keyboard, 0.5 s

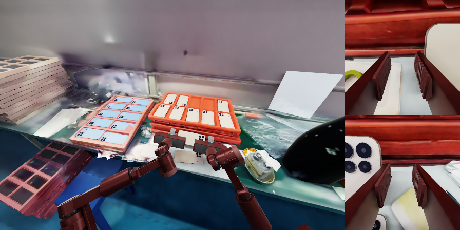R 213 580 431, 23 62 75, 96 -1 -28, 26. L 7 576 483, 18 62 76, 97 2 -25, 28. Base. Camera 646, 0 64 77, 100 0 0

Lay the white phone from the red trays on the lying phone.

R> a3 f3 s21 k12 q1 j2 z2 L> a9 f6 s24 k12 q2 j3
